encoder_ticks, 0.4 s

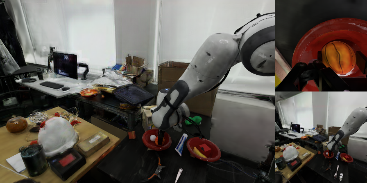R joints 24 68 -19 -92 31 161 -46, 648 33 47, 9 -10 -99, -54 83 -13, 59. Camera 252 576 620, 70 -61 -37, -66 -75 1
2319,2826,1834,1001,2400,3875,1524,59

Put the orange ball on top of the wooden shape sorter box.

2327,2827,1829,1000,2405,3880,1533,20
